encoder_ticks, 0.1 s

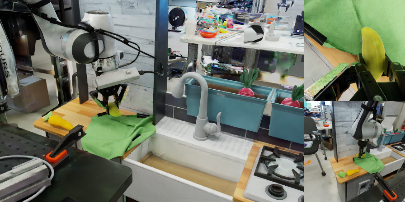R joints 9 61 -7 -95 17 162 -65, 660 22 46, 11 0 -99, -83 56 -9, 28. Camera -37 -529 525, 78 44 -45, 49 -87 0
2155,2737,1973,963,2237,3887,1313,28

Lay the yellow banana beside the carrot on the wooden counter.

2169,2643,1999,864,2199,3890,1239,0
